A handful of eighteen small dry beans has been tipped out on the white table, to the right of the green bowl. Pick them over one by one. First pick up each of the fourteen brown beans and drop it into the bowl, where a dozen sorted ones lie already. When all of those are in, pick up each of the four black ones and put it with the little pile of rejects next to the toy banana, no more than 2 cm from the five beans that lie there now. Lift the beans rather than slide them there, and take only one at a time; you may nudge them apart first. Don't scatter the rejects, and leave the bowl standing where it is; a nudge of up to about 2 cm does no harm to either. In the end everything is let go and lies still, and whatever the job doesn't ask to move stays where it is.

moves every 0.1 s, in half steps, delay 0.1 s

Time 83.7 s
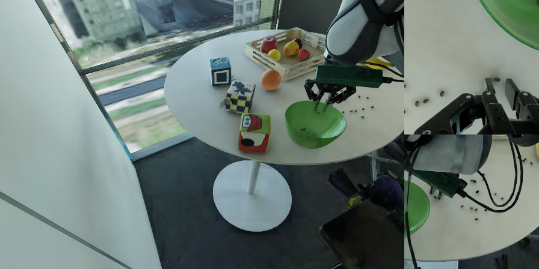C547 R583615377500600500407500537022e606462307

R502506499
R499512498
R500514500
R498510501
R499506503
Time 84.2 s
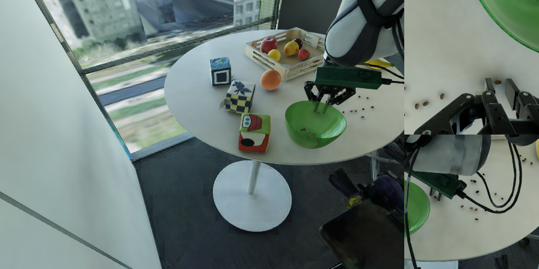C547 R584616377500600499407501537022e605462307

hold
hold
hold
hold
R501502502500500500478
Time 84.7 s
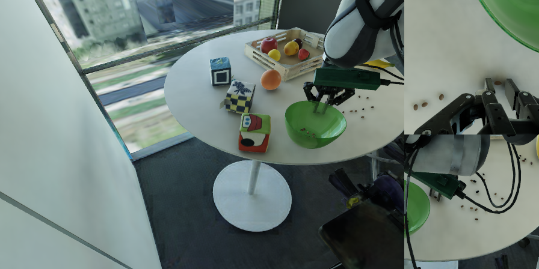C547 R583617377501600499407501537022e605463308

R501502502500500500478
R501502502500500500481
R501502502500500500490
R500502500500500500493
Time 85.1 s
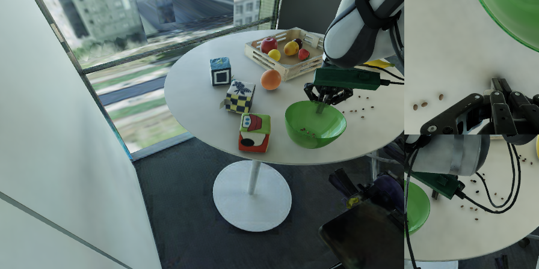C547 R583617377500600499407501537006e605463308

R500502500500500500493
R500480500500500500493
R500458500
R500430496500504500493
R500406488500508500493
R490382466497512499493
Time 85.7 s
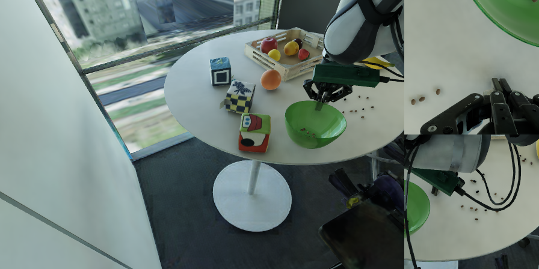C547 R582614379500600501408499538006e606461306

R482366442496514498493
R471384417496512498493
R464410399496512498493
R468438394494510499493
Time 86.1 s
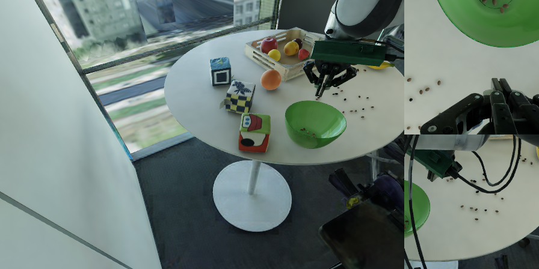C547 R577598376499600502410498544006e611454296

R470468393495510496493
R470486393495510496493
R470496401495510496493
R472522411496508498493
